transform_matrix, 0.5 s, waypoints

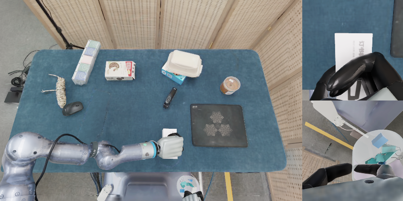R 67 -234 -13, 22 -33 -92, 83 56 0, 1, tips 5 101 102, -10 110 137, -18 87 88, -34 86 78, -50 86 70. L 294 -110 105, 20 1 -98, 0 -100 -1, 53, tips -8 91 121, 4 135 142, 15 84 91, 30 86 78, 46 87 67. Camera 226 -29 851, 34 0 -94, 1 -100 0
right matrix: -0.514 0.830 0.219 0.067 0.763 0.558 -0.327 -0.234 -0.393 -0.001 -0.919 -0.013; gripper: 0.001; thumb: 0.005 0.101 0.102; index: -0.010 0.110 0.137; middle: -0.018 0.087 0.088; ring: -0.034 0.086 0.078; little: -0.050 0.086 0.070
left matrix: 0.979 0.001 0.202 0.294 0.000 -1.000 0.006 -0.110 0.202 -0.006 -0.979 0.105; gripper: 0.053; thumb: -0.008 0.091 0.121; index: 0.004 0.135 0.142; middle: 0.015 0.084 0.091; ring: 0.030 0.086 0.078; little: 0.046 0.087 0.067

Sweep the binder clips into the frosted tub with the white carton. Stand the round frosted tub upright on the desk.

right matrix: -0.519 0.827 0.216 0.078 0.763 0.562 -0.319 -0.233 -0.386 0.000 -0.923 0.060; gripper: 0.000; thumb: 0.005 0.101 0.103
left matrix: 0.979 0.003 0.203 0.289 0.001 -1.000 0.006 -0.063 0.203 -0.005 -0.979 0.090; gripper: 0.007
